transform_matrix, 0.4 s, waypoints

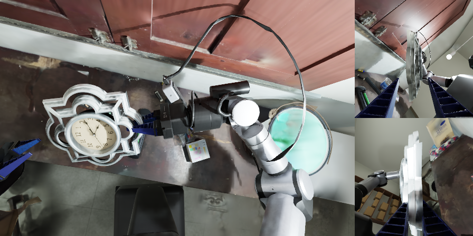R 350 46 347, -10 99 -11, 63 -3 -77, 21. L 299 297 310, 45 -84 30, -63 -6 78, 55. Camera 303 2 871, 13 -15 -98, -2 -99 15
right matrix: 0.768 0.633 -0.099 0.350 0.148 -0.025 0.989 0.046 0.623 -0.774 -0.113 0.347; gripper: 0.021
left matrix: 0.638 -0.627 0.447 0.299 0.533 -0.059 -0.844 0.297 0.555 0.777 0.296 0.310; gripper: 0.055

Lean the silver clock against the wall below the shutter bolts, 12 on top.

right matrix: 0.810 0.583 -0.067 0.349 0.080 0.003 0.997 0.046 0.581 -0.812 -0.045 0.349; gripper: 0.000
left matrix: 0.671 -0.579 0.463 0.316 0.564 -0.007 -0.826 0.269 0.482 0.815 0.321 0.327; gripper: 0.056
